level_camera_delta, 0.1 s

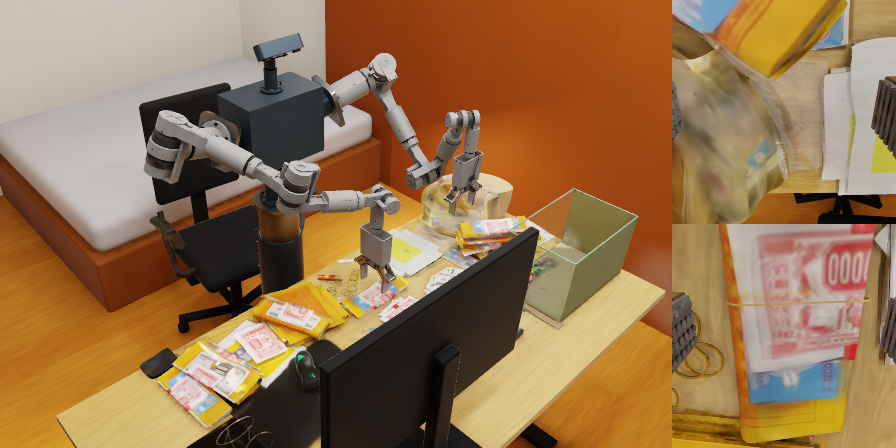R 115 1247 1498, 0 100 0, 66 0 -75, 79. L 407 1138 1752, -1 100 2, -75 1 -66, 81. Camera 1299, 0 56 83, 100 0 0

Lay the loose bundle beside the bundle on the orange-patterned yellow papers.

R502504500500500500501 L500500500500500500500
